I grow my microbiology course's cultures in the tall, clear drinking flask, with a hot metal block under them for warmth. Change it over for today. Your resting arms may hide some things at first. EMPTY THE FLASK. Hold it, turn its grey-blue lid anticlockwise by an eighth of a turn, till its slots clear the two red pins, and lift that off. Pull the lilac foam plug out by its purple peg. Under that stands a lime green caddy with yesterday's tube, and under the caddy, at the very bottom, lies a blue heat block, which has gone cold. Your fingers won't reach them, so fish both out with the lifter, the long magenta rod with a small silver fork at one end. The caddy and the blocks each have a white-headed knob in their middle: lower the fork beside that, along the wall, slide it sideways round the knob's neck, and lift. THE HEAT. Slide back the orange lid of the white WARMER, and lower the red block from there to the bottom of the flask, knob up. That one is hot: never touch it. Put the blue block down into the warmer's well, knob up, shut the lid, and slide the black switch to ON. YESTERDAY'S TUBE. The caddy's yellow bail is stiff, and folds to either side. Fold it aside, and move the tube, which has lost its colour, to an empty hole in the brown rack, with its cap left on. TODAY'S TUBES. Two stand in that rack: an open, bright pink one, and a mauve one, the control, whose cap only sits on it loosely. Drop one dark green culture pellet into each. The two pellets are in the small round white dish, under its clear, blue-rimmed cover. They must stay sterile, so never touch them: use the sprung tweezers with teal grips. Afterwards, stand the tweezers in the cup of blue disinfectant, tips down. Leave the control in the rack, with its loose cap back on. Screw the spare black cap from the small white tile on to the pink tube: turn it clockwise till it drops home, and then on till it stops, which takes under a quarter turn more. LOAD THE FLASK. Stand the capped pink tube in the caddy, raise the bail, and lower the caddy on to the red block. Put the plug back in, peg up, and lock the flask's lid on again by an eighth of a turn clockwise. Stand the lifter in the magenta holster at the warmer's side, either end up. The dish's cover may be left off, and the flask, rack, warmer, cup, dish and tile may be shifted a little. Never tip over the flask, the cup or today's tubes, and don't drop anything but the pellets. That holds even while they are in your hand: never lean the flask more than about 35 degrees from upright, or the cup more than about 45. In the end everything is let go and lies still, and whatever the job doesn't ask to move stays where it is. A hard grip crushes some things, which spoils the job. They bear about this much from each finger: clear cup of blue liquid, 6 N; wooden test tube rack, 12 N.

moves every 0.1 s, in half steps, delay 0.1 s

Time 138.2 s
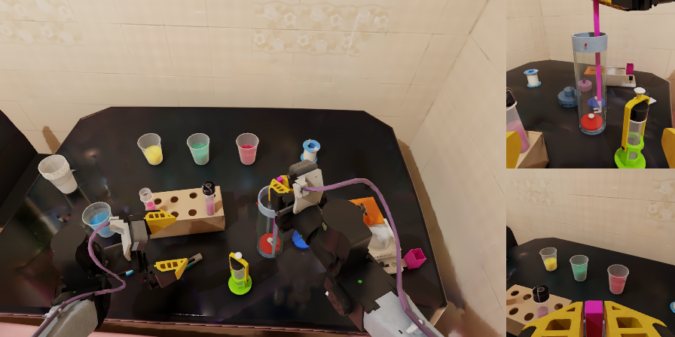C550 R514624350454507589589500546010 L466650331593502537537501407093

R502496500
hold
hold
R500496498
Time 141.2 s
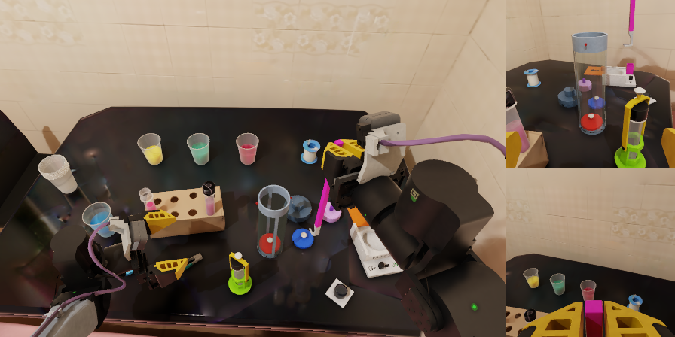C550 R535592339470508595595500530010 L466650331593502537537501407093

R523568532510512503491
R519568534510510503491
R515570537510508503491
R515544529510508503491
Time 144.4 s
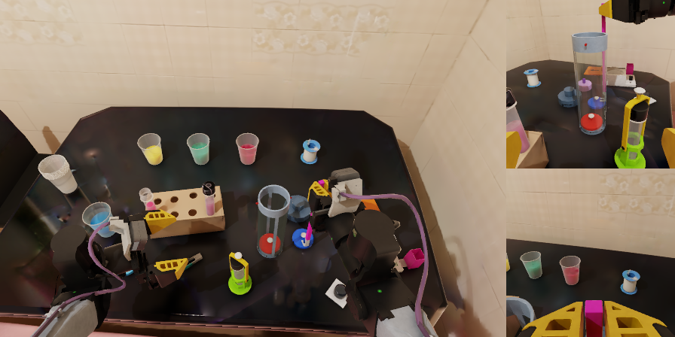C550 R536631353476508597597500524010 L466650331593502537537501407093

R500504500
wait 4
R500500504
R503500506
R501498512504500500491
R497492516506500501491
R494490519508500501491
R493490517508500501491
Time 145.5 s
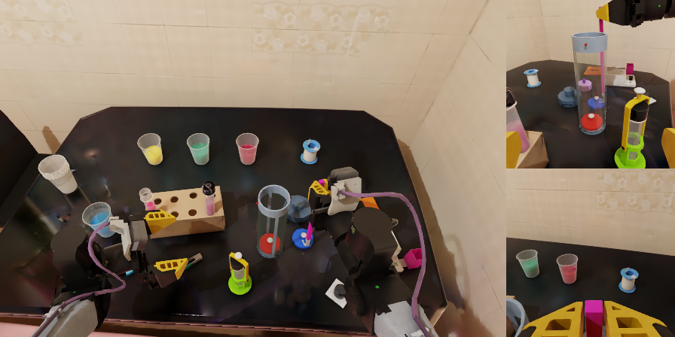C550 R537633356477508597597500523010 L466650331593502537537501407093

R495492510506500501491
R494492505
R496476502
R496460500506498501491
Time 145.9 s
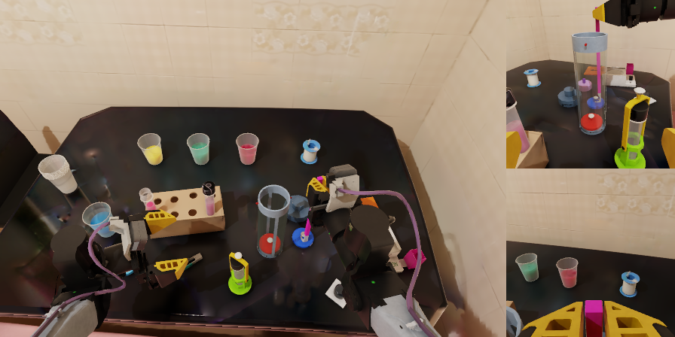C550 R536632357477506597597501523010 L466650331593502537537501407093

R496450500
R496442498
R496450498502498500491
R498462496
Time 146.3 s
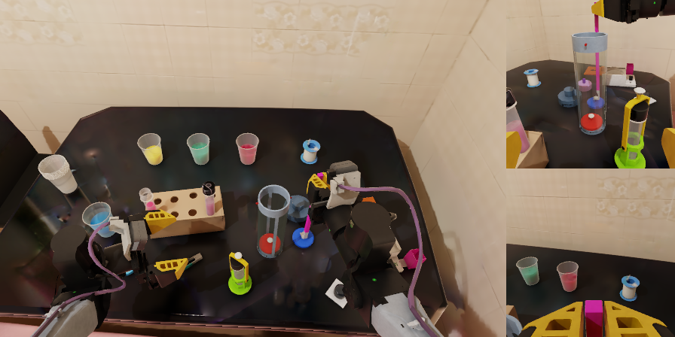C550 R536630358477506597597501523010 L466650331593502537537501407093

R498464496
R498464496
R497464494
R500464496
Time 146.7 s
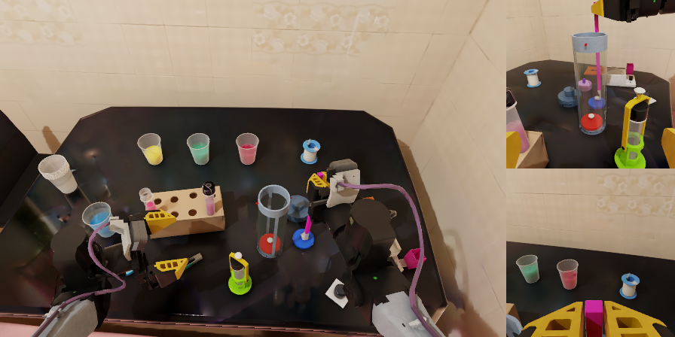C550 R536630358477508597597501523010 L466650331593502537537501407093

R499464494506500501492
R498466496508500501492
R498470498510500501491
R498474500508500501491
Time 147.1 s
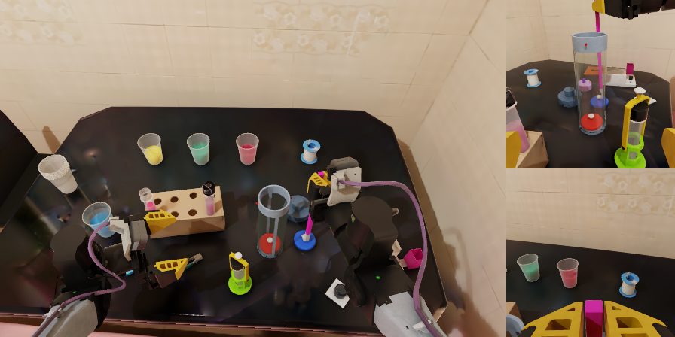C550 R536628357477508597597501523010 L466650331593502537537501407093

R498480500508500501491
R498482500508500501491
R498486500506500499491
R500488500
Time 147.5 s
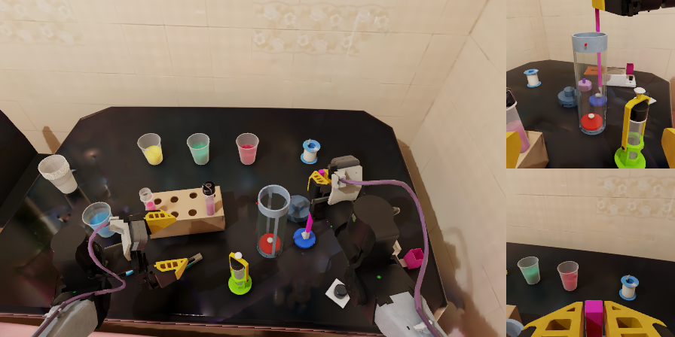C550 R536627357477507597597501523010 L466650331593502537537501407093

R500488500
R500490500
R500492500
R500496500
hold
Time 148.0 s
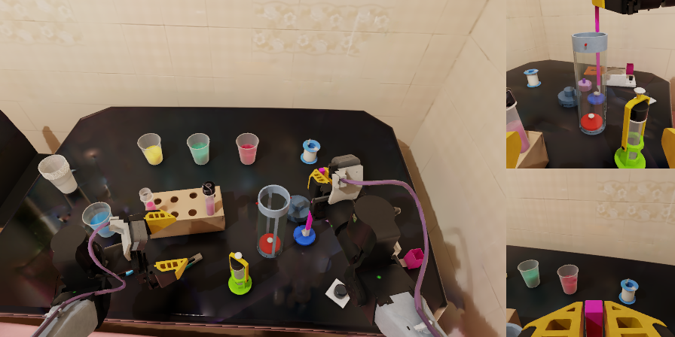C550 R536626357477505597597500524010 L466650331593502537537501407093

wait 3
R500492500
R502484498496500500492
R502464498
R504454496
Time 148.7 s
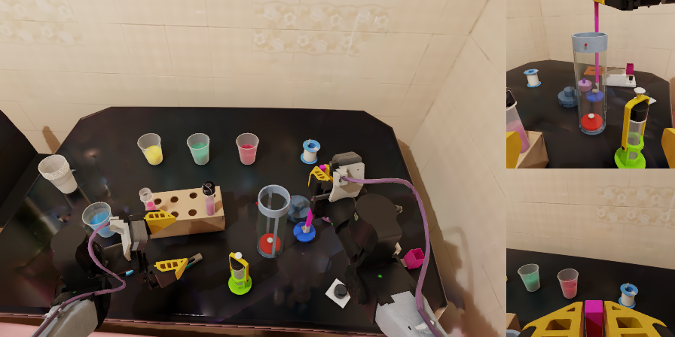C550 R536621357476502597597500524010 L466650331593502537537501407093

R508456495490502499492
R510464495488502499491
R532470495484510497491
R554470495482516498491
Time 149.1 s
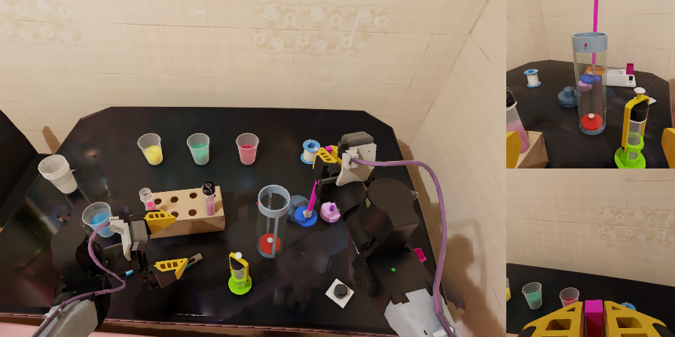C550 R537606356477498597597500523010 L466650331593502537537501407093

R578484493482524498491
R588496492484526499491
R584514493484526499491
R584536497482526500492
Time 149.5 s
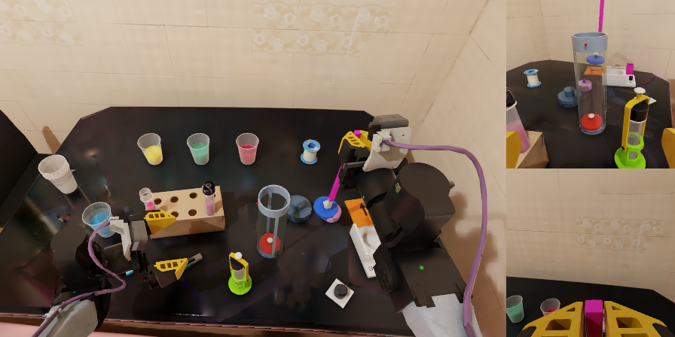C550 R551597355491497600600500509010 L466650331593502537537501407093

R584546497482528502492
R584550497482528502491
R586552495486528501492
R588558496488528503491
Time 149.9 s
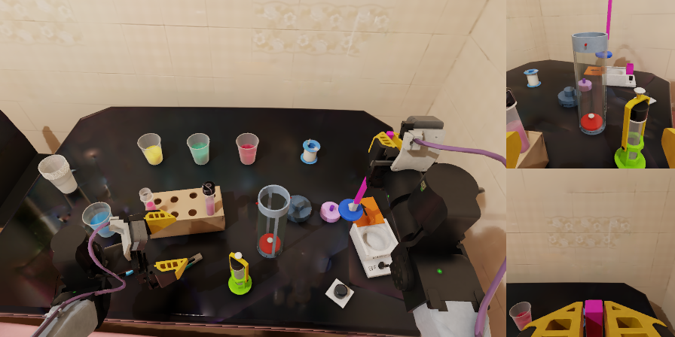C550 R564597353506498600600500494010 L466650331593502537537501407093

R584564499488528503492
R570574502488522503492
R554572501490516503491
R544568502494514503492
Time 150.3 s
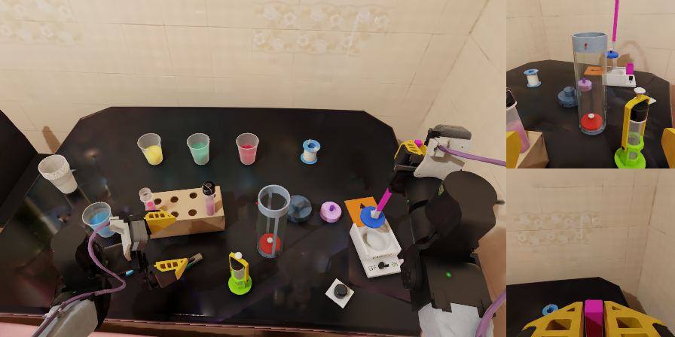C550 R576603352520501598598500480010 L466650331593502537537501407093

R534560501494510503491
R524546502496508502491
R518540500496506502492
R514542501
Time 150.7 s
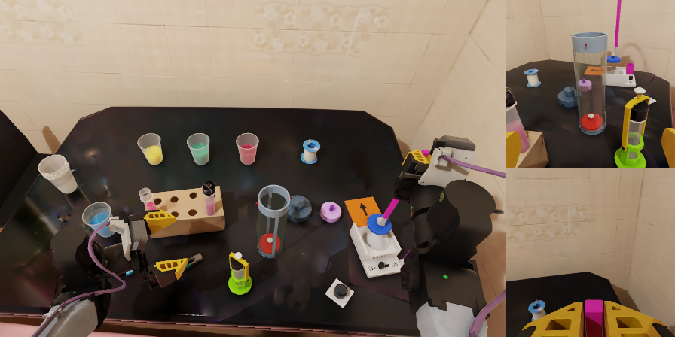C550 R580607352523501597597500477010 L466650331593502537537501407093

R512550501494504503492
R514554501494504503492
R512554501492504503492
R514548501494504503492
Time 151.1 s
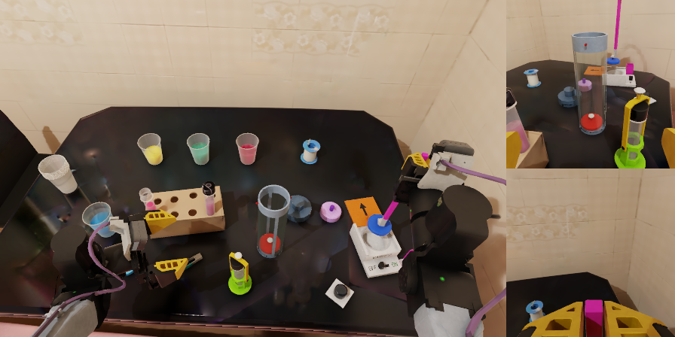C550 R580610352524501597597500476010 L466650331593502537537501407093

R510542499494504503491
R510540499494502503492
R508536499494502503492
R508536499494502503492
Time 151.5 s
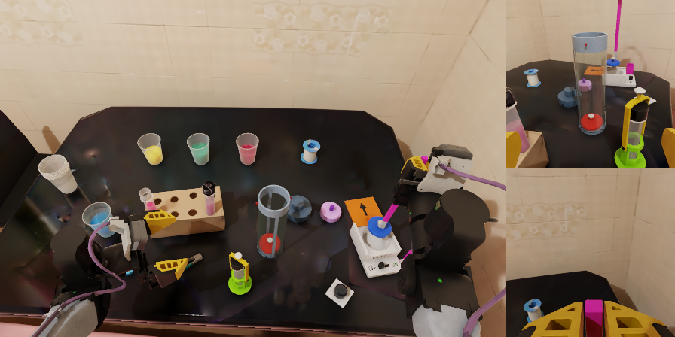C550 R581611352525501597597500475010 L466650331593502537537501407093

R506536501492502503491
R506538501492502503491
R506538501492502503492
R506534501492502503492
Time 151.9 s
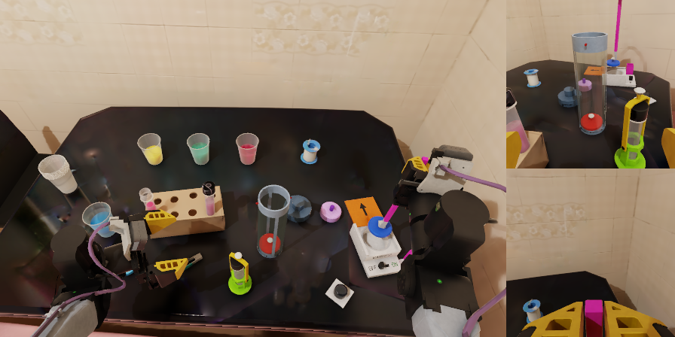C550 R581613352525501597597500475010 L466650331593502537537501407093

R504520500
R502508500
R502506500
R502506500
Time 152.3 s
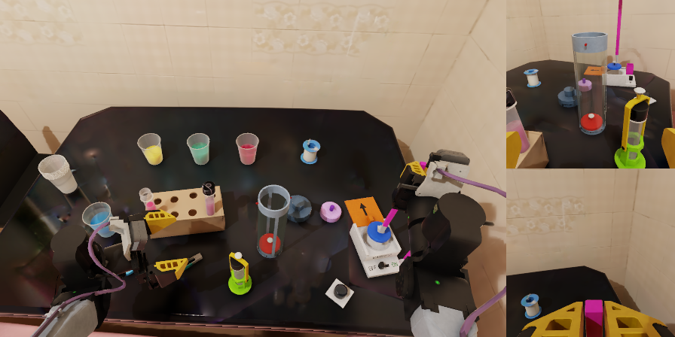C550 R582615352526503597597500474010 L466650331593502537537501407093

R500506500
R500506502
R498506502
R498506502
R498506502
R498504502
R498504502
R498504502
R498504500
R498504500
R500504500
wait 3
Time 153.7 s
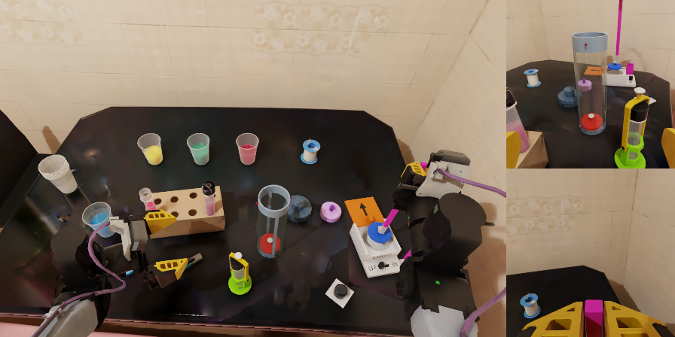C550 R582615352526503596597500474010 L466650331593502537537501407093

hold
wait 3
R500504502
R500510504
R500514504
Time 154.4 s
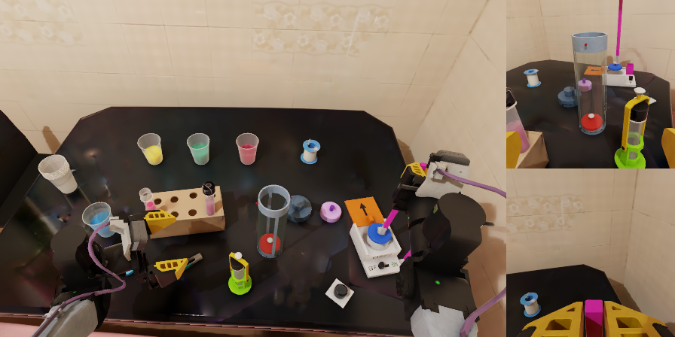C550 R582616352526504596597500474010 L466650331593502537537501407093

R500512504
R502508504
R502506504506500499491
R500504504508500499492
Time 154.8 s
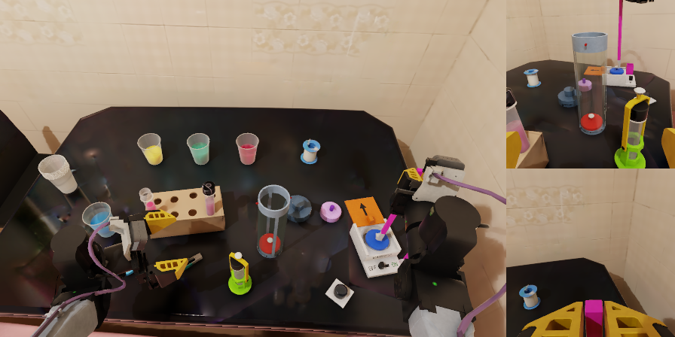C550 R582621352526507596597500474010 L466650331593502537537501407093

R500504504508500499492
R500504502506500499492
R500506502
R500510502
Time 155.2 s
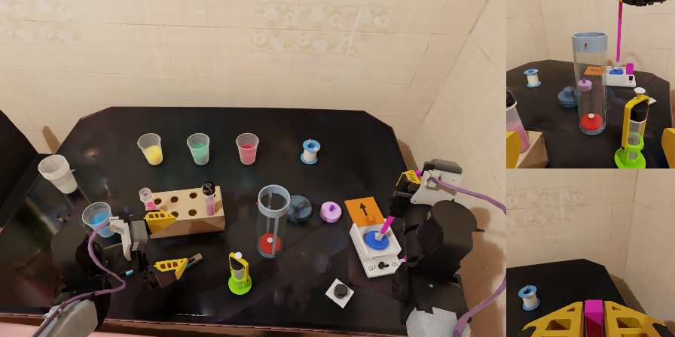C550 R582622352526505596597500474010 L466650331593502537537501407093

R500510502
R500508502
R500506502
R500504502
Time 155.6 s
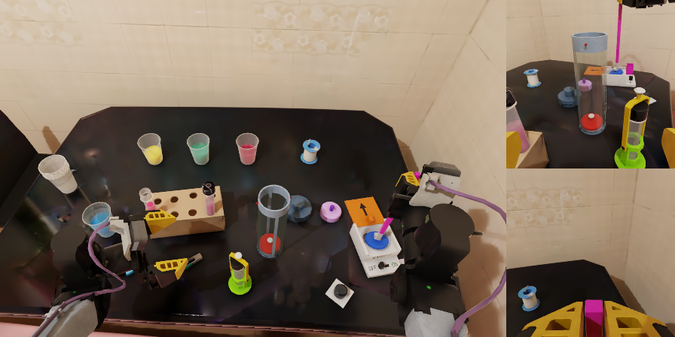C550 R582623352526504596597500474010 L466650331593502537537501407093

R500504502
R500504502
hold
hold
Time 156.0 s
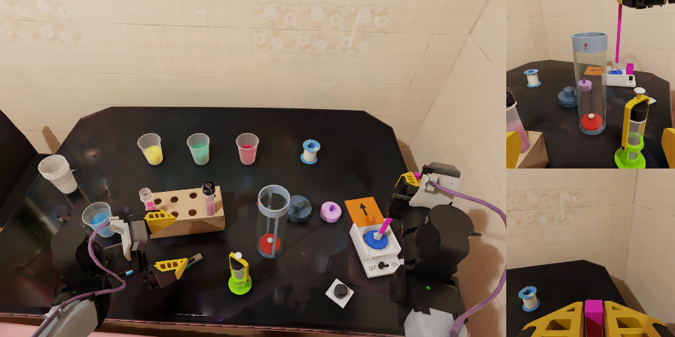C550 R582624352526505597597501474010 L466650331593502537537501407093

R500496502
R500490500
R500490500
R500490500
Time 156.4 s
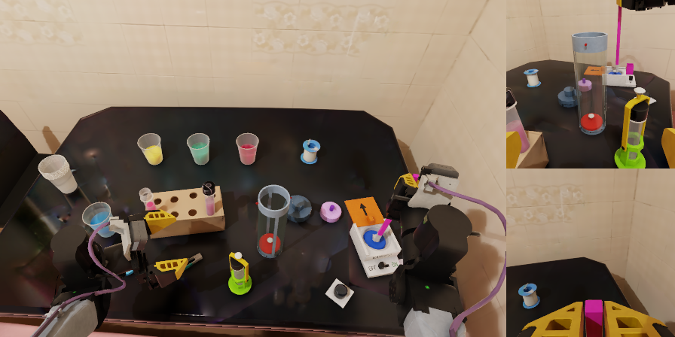C550 R582625352526505596597501474010 L466650331593502537537501407093

R502498502
R503506506
R505518510500500500492
R505530510
R505532508498502500491
R505528506498502500491
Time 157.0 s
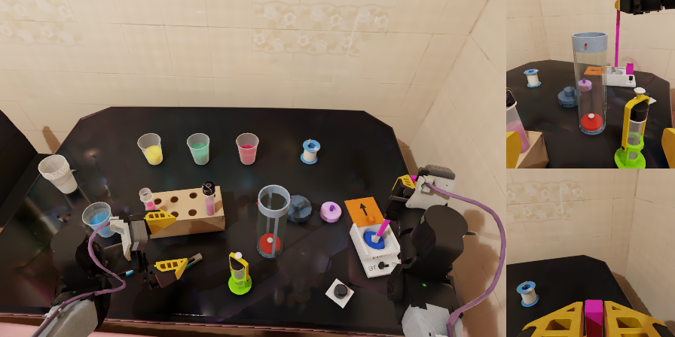C550 R582628354526506596597501474010 L466650331593502537537501407093

R504520504
R504520504
R502516502
R502516502
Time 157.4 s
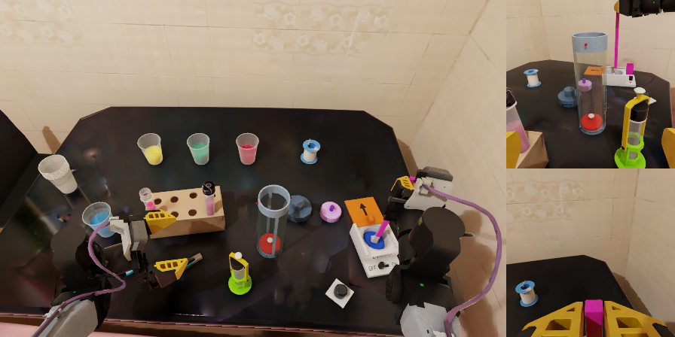C550 R582629354526505596597501474010 L466650331593502537537501407093

R502516502
R502514502
R499518492
R497522484494500501492
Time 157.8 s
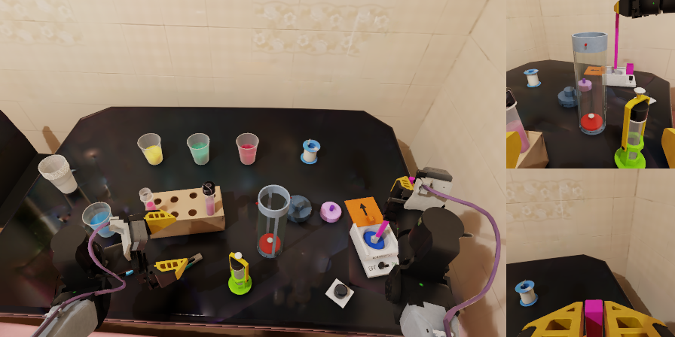C550 R582630354526505596597501474010 L466650331593502537537501407093

R494520476494500501492
R493516468492500501492
R493516466492500503491
R493524468488500503491
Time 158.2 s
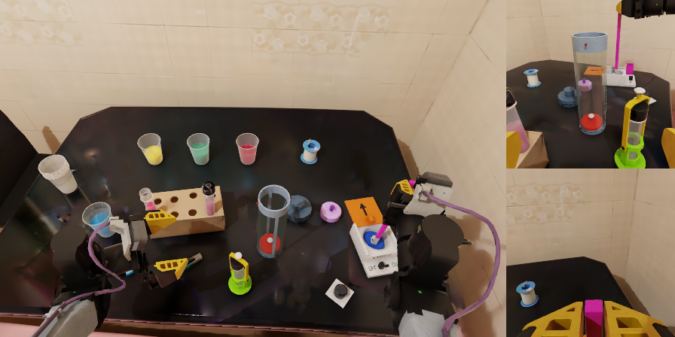C550 R581629351526503597597500474010 L466650331593502537537501407093

R496508478490500503491
R499488488492502503492
R501482492492502503492
R501476494492502503492
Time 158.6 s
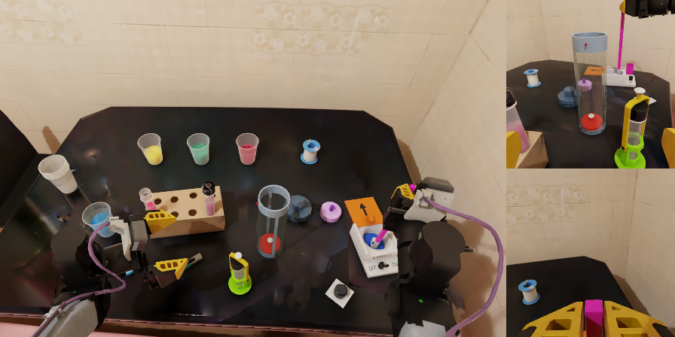C550 R581628349526503597597500474010 L466650331593502537537501407093

R502464498494500501492
R502450500
R503454506
R505484508492500503491
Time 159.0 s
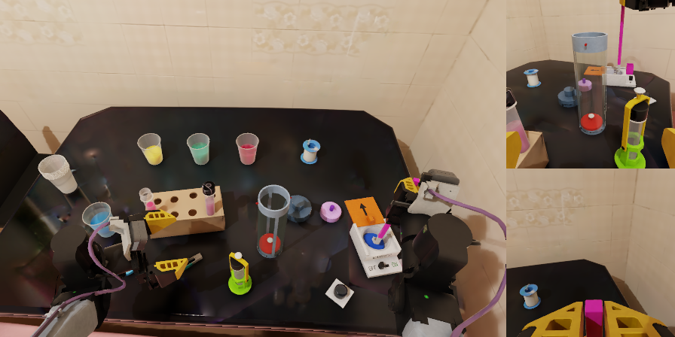C550 R581620350526499597597500474010 L466650331593502537537501407093

R505520510484500503492
R505526506484500503491
R504516502486502503491
R502512498488502503491
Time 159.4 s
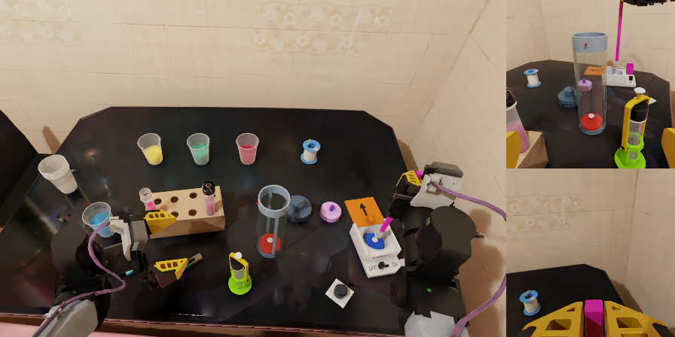C550 R582621351526501597597500474010 L466650331593502537537501407093

R502512498488502503492
R502512498488500503491
R500512498488500503491
R500512498490500503491
R502514498490500503492
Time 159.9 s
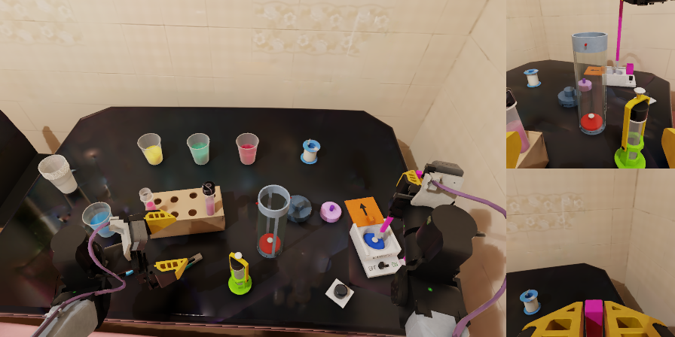C550 R582620351526503597597500474010 L466650331593502537537501407093

R500516498492500503491
R500510498494500503492
R502504498
hold
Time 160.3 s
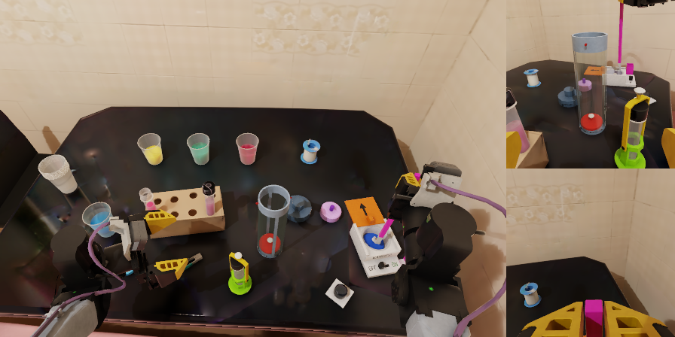C550 R581623351526507596597500474010 L466650331593502537537501407093

R502496500
R500494500
R500494500
R500494500
R500494500
R500494500
R500496500
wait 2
R500510502504500498492
R501524506508500497492
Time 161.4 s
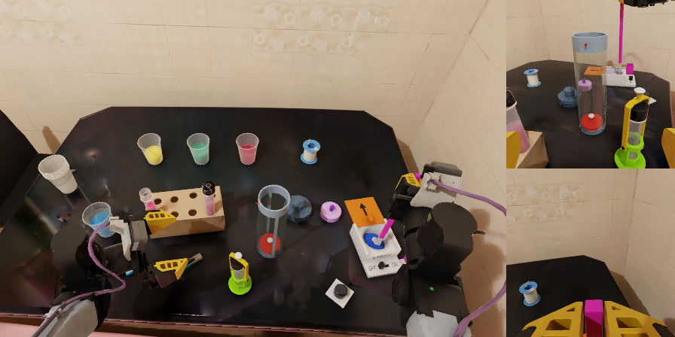C550 R582623351526507596597500474010 L466650331593502537537501407093

R501536508508500497492
R501552512
R501546516
R501532516
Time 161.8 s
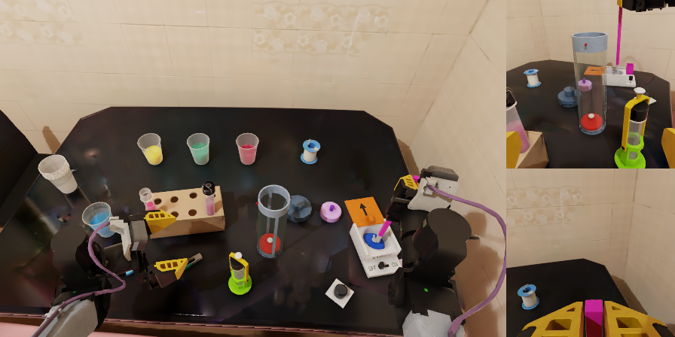C550 R582626352526504596597500474010 L466650331593502537537501407093

R499530514498498500492
R499534510494498501492
R499536508492498501492
R498532504494500501492
